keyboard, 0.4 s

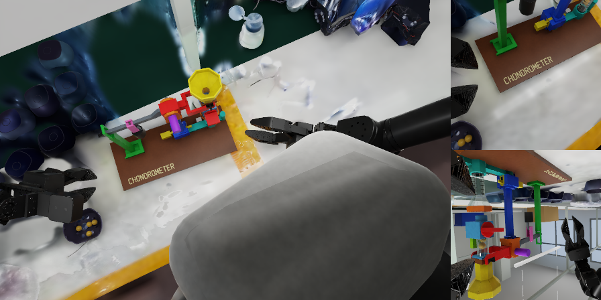R 55 732 210, -98 -8 18, 8 -100 2, 84. L -325 725 65, 27 94 21, -12 25 -96, 21. Camera 873, 0 98 20, 100 0 0

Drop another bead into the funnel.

R> x1 L> a59 f55 s86 k12 q16 j1
